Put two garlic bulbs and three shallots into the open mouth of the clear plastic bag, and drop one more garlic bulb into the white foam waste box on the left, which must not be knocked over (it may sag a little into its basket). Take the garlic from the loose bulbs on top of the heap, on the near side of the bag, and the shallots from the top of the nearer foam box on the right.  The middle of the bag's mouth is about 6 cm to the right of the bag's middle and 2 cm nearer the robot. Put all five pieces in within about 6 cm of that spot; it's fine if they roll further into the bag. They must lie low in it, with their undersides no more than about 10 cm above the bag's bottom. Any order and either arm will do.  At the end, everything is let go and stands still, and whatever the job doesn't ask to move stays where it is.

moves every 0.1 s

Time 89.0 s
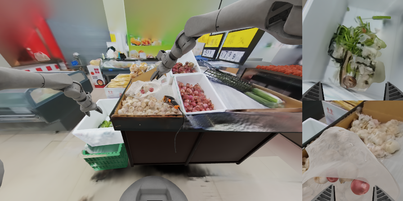C532 R507558423459574554580500560055e587492309 L377632396486591538594500535090e398507295 E500533

R498484492
R498484492
R499485491
R499487492
R499492495
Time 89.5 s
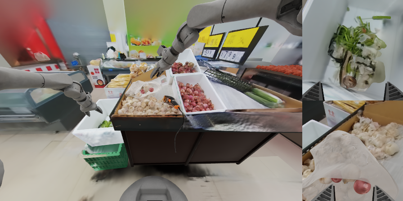C532 R507552420459573554580500560055e587489307 L377632396486591538594500535090e398507295 E500533

R499496498
R498498498
R498499498
R498499498
R498498498
R499499498
hold
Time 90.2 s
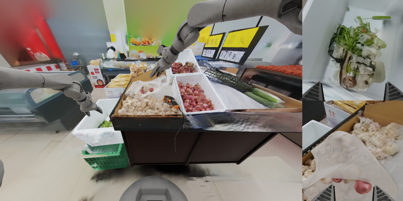C532 R507551419459573554580500560055e589489307 L377632396486591538594500535090e398507295 E500533

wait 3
R528506507499504498500e507502498
R600521519496513493500e524506493
R682540519492524488500e541511485
R629527509494518493500e530508488
R635529490493519493500e531510485
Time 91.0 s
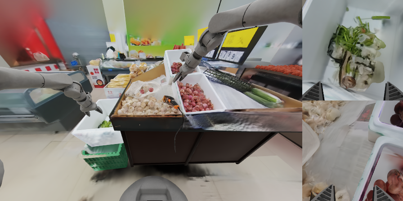C532 R562564424483582554592494539055e599492303 L377632396486591538594500535090e398507295 E500533

R663540471489523491500e536513482
R612528476492516495500e524510487
R555513483496509499500e513505492
R528506491498504499500e506502496
R515503496
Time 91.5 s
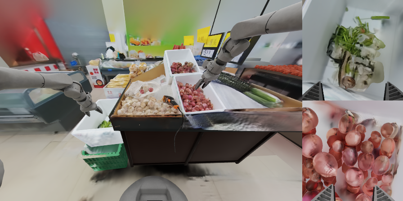C532 R603575415499588547597490520055e609495298 L377632396486591538594500535090e398507295 E500533

R502500500
R503501500
R503501500
R503501500
R502501500
hold
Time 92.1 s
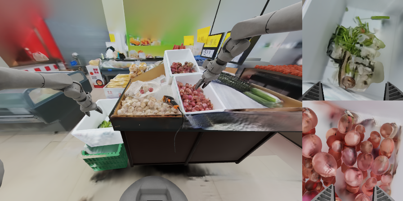C532 R603575415499588547597490520055e608496298 L377632396486591538594500535090e398507295 E500533

hold
R500505503
R500510506
R499513508
R498513509
R498511508
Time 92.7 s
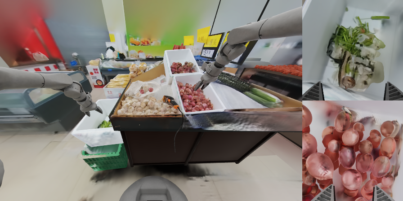C532 R604580418500588547598490520055e607498300 L377632396486591538594500535090e398507295 E500533

R498511507
R498512508
R497513508
R497510506
R497509506
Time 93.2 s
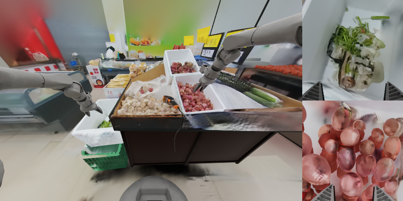C532 R604585421500588547598490520055e606501303 L377632396486591538594500535090e398507295 E500533

R497509507
R498509506
R498508505
R498506505
R497505504
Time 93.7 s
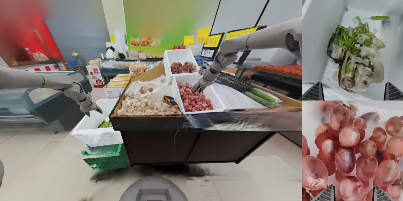C532 R604589423500588547598490520055e605504305 L377632396486591538594500535090e398507295 E500533

R497503503500500500495
R498501502500500500495
R497500501500500500492
R497500500500500500492
R497500500500500500492
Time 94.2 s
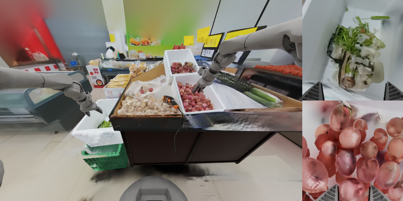C532 R603589424500588547597489520042e604504306 L377632396486591538594500535091e398507295 E500533

R499500500500500500492
R500500500500500500492
R500500500500500500492
R500500500500500500495
R500500500500500500495
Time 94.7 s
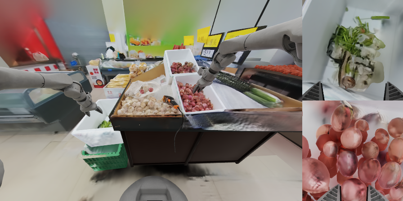C532 R603589424500588547597490520037e604504306 L377632396486591538594500535091e398507295 E500533

R500497500500500500506
R500494500
R500489500
R499484501
R499487501
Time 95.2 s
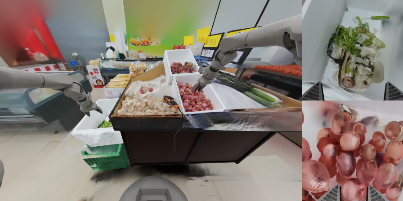C532 R603586424500588547598489519037e604503305 L377632396486591538594500535091e398507295 E500533

R499489497
R499489492
R500488489
R499488489
R499487489
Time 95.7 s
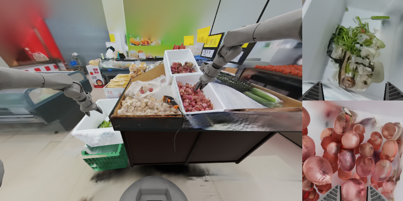C532 R603580420501588547597489520037e606499302 L377632396486591538594500535091e398507295 E500533

R499488489
R499488489
R499489490
R499489491
R498489490
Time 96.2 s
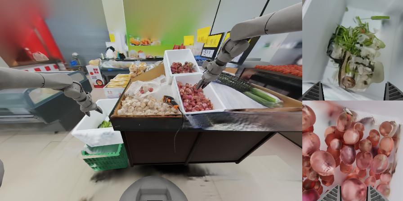C532 R604575415501588547597489520037e609495297 L377632396486591538594500535091e398507295 E500533

R498488489
R499488489
R499488489
R499488489
R498488489
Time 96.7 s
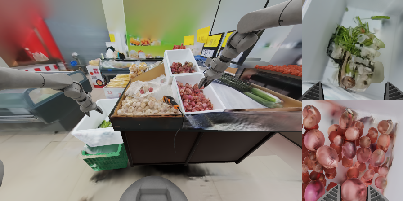C532 R604570409501588547597489520037e611492293 L377632396486591538594500535091e398507295 E500533

R498489490
R498489490
R499489489e502488488
R499489489e502487487
R495484492
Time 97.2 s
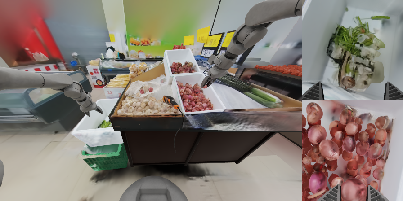C532 R604565404501588547597489519037e613488288 L377632396486591538594500535091e398507295 E500533

R495485492
R498488489
R499489489
R498489490
R498494494
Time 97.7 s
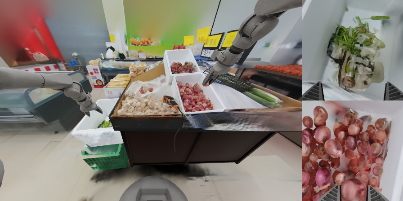C532 R604560399501588547597489520037e614485284 L377632396486591538594500535091e398507295 E500533

R498498498
hold
hold
hold
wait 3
R482500510502496501500e497500505
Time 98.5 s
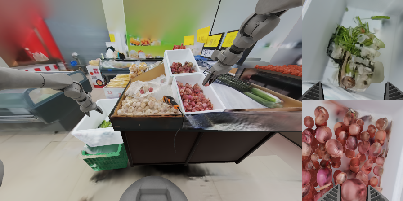C532 R602559400500588547597489520037e613485285 L377632396486591538594500535091e398507295 E500533

R434503534506488502500e486502519
R371510554510477504500e472507537
R322523549510471507500e462514548
R385523522505482505500e475512531
R383526505503482507500e476516529
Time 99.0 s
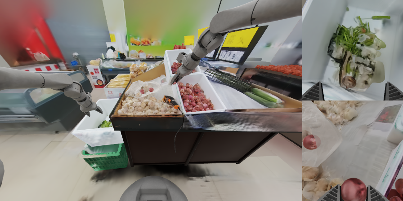C532 R542563417473579555586494551037e601489299 L377632396486591538594500535091e398507295 E500533

R358519499505479512500e471520531
R380520490503483510500e475517525
R450514492500493504500e489509511
R488505498
R498501500
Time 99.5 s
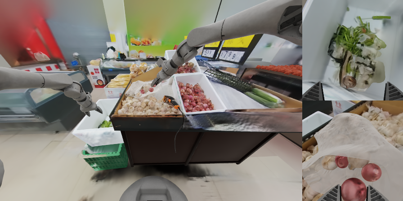C532 R506568415456574551576500565037e593494307 L377632396486591538594500535091e398507295 E500533

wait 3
R497504504
R495508508
R495511509
R495512509
R494512509
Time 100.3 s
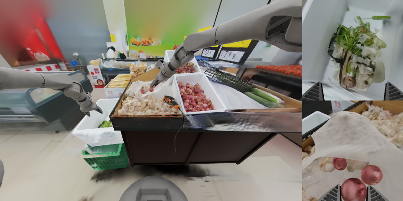C532 R505572418455573551576500565037e591496309 L377632396486591538594500535091e398507295 E500533

R495510508
R495509508
R495510508
R494511509
R494512509
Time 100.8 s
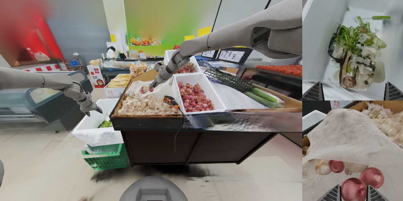C532 R503577423455573551576500565037e588500313 L377632396486591538594500535091e398507295 E500533

R494512509
R495510507
R497510504
R499511501
R500507500500500500514
